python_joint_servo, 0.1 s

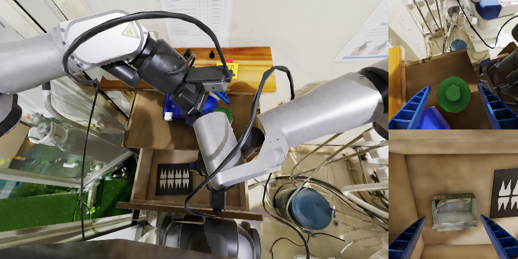R joints -89 -33 96 -118 112 -70 18, 233 -21 -119, 3 0 -100, -5 100 0, 94. L joints -78 58 -68 -97 -59 -55 -31, 349 -24 58, -16 -69 -71, -97 23 0, 81. Camera 135 -10 444, 39 13 -91, 10 -99 -9
right.servo_j([-1.558, -0.572, 1.680, -2.056, 1.963, -1.214, 0.316])
right.gripper.move(0.094)
left.servo_j([-1.365, 1.009, -1.194, -1.701, -1.027, -0.959, -0.549])
left.gripper.move(0.081)

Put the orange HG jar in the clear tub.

right.servo_j([-1.584, -0.621, 1.639, -2.119, 1.919, -1.223, 0.333])
left.servo_j([-1.341, 1.017, -1.186, -1.709, -1.019, -0.936, -0.529])
left.gripper.move(0.082)
